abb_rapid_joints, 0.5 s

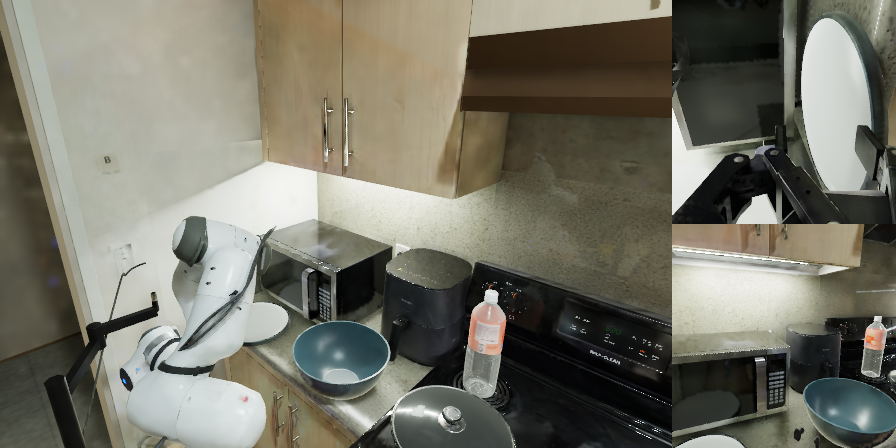R joints 26 39 48 -139 -124 82 69, 337 451 83, 97 16 -17, -18 2 -98, 53. Camera -232 -530 858, 71 61 -33, 65 -76 0
MoveAbsJ [26.1,39.3,48.4,-139.4,-124.5,82.3,69.1], vmax, fine, tool0;
g_MoveTo 53.3;

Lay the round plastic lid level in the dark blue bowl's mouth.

MoveAbsJ [28.5,42.1,47.9,-137.3,-125.2,82.0,68.3], vmax, fine, tool0;
g_MoveTo 52.5;
